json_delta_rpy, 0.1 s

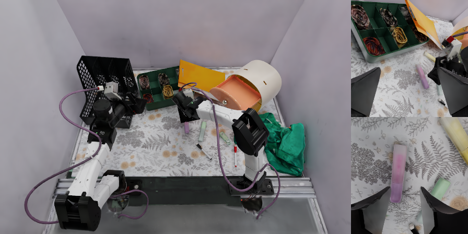R 340 -29 73, 54 1 -84, 17 -98 9, 46. L 320 211 258, 90 -39 -18, -26 -83 49, 90. Camera -185 24 955, 52 2 -86, 0 -100 -2

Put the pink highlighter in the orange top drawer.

{"right": {"position": {"x": -1.5, "y": -2.7, "z": -8.0}, "rotation": {"roll": -1.1, "pitch": 0.3, "yaw": 0.6}}}
